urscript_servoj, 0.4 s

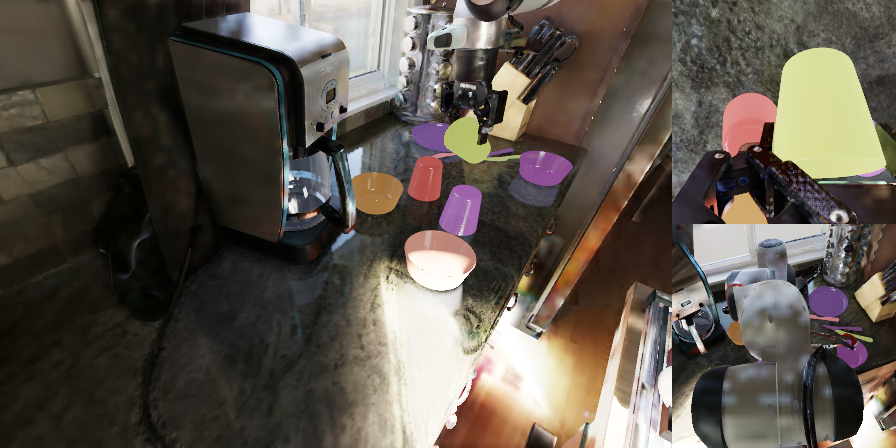R joints -6 3 -10 -120 -3 118 -84, 500 -156 157, -13 -3 -99, -93 35 11, 73. Camera 263 537 442, 51 -61 -61, -75 -66 2
servoj([-0.1001, 0.0551, -0.1782, -2.1008, -0.0587, 2.0607, -1.4686])
rq_move(42)

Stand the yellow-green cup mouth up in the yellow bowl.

servoj([-0.1033, 0.0919, -0.1545, -2.0087, 0.2108, 1.9806, -1.6492])
rq_move(158)
